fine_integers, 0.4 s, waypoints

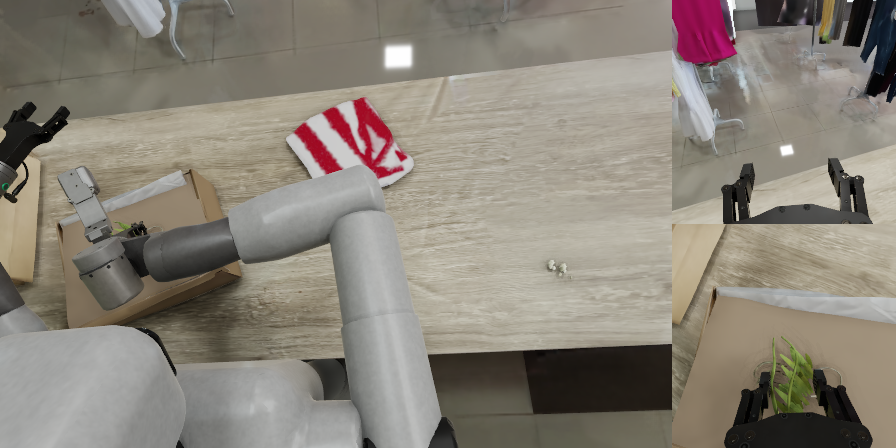R 318 261 175, 41 49 -77, 51 -82 -25, 43. L 563 412 226, 93 -25 -27, -25 -97 5, 72. Camera 124 -220 865, 26 11 -96, -3 -99 -12
31813,26075,17473,-25516,-6082,-7652,4329,56265,41201,22612,23531,-2517,17706,7240

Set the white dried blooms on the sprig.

35254,20623,20954,-24402,-6607,-8276,4380,56265,41194,22607,23531,-2519,17708,7240
